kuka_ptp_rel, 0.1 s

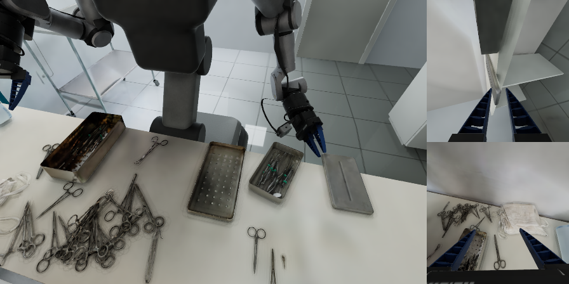R joints 18 -22 -32 -143 124 -71 69, 338 -313 231, 78 21 -59, 28 -96 3, 101. L joints 38 30 -10 -55 -141 58 -13, 60 555 8, 85 44 -29, -26 -13 -96, 30. Camera 620 328 536, -69 -18 -71, -25 97 0

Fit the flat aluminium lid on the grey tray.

L: PTP_REL {A1 -0.16, A2 -0.06, A3 -0.03, A4 0.18, A5 -0.03, A6 0.06, A7 0.00}
